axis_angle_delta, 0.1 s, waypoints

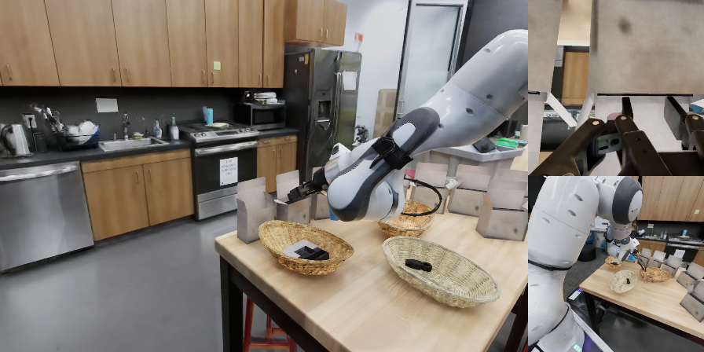R 743 44 102, 81 17 -56, -22 98 -1, 36. Camera 77 516 423, 84 -45 -31, -47 -88 1

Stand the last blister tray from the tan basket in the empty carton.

position: -1.3 -0.4 1.7; rotation: 0.58 0.01 -0.81 0.9
